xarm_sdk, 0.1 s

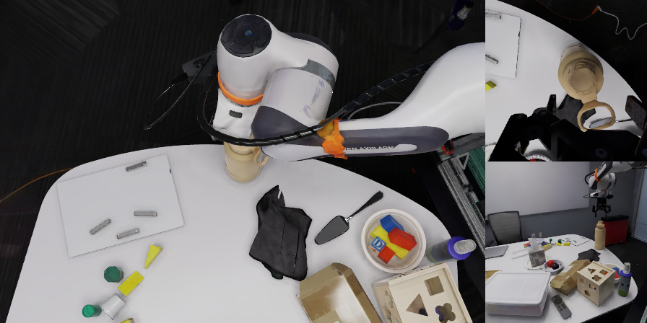R 557 -393 292, 0 0 -100, -99 -10 0, 87. Camera 685 -73 1189, -10 -27 -96, -93 36 0
arm.set_servo_cartesian([556.7, -393.4, 291.6, -180.0, 0.1, -84.1])
arm.set_gripper_position(850)

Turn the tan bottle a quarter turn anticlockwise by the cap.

finish()
